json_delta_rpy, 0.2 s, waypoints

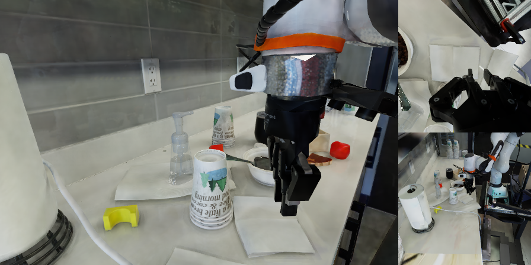R 234 256 94, 0 -1 -100, -75 66 0, 32. Camera 88 537 308, 74 -59 -31, -63 -78 -4

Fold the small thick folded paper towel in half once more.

{"arm": {"position": {"x": -2.0, "y": 0.5, "z": -9.3}, "rotation": {"roll": 0.0, "pitch": -0.2, "yaw": 0.0}}}
